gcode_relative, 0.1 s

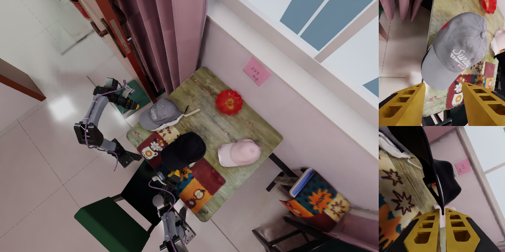R 213 -59 185, 95 32 -3, 18 -44 88, 3. L 294 426 171, 45 -43 -78, 17 -81 55, 50. Camera 275 -113 1256, 16 18 -97, 73 -68 -1

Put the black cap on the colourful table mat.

T1 G91 G1 X-4.4 Y2.2 Z-10.5 A-0.2 B0.3 C0.4 S0.0
T2 G91 G1 X-5.0 Y4.7 Z-11.6 A-4.0 B0.2 C0.6 S49.4
